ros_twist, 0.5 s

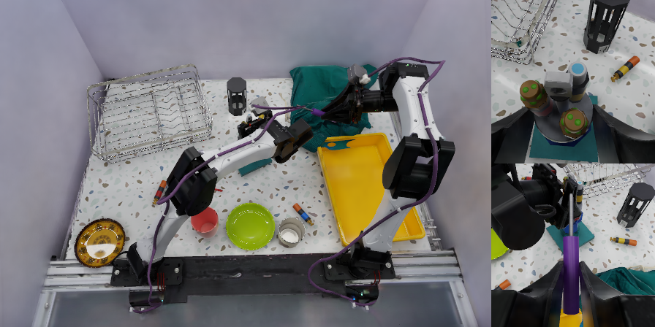R 367 -205 268, 13 97 -21, 99 -13 2, 17. L 390 0 145, 80 48 -36, 51 -86 -1, 60. Camera -178 23 961, 49 -1 -87, -3 -100 0

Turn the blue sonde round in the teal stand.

right_twist: {linear: {x: 0.000, y: 0.000, z: -0.001}, angular: {x: 0.00, y: 0.00, z: 0.00}}
right_gripper: {position: 0.000}
left_twist: {linear: {x: -0.004, y: 0.004, z: -0.014}, angular: {x: 0.02, y: 0.01, z: 0.00}}
left_gripper: {position: 0.019}
